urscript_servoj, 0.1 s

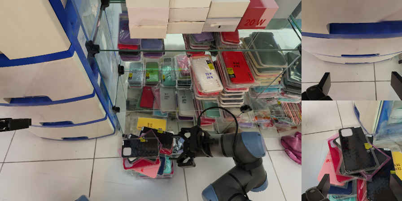R joints -60 -78 -145 -8 126 -37, 340 -104 217, 14 76 -64, 98 -18 0, 88. L joints -44 -53 -111 -85 71 39, 368 393 426, 47 0 -88, 3 -100 2, 88. Camera 162 -19 916, 50 -1 -87, -1 -100 0
servoj([-1.0386, -1.3574, -2.5389, -0.1450, 2.1989, -0.6479]) # right
rq_move(0) # right
servoj([-0.7753, -0.9306, -1.9362, -1.4910, 1.2361, 0.6888]) # left
rq_move(0) # left

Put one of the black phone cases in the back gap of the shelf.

servoj([-1.0229, -1.5106, -2.5144, -0.0608, 2.2965, -0.7525]) # right
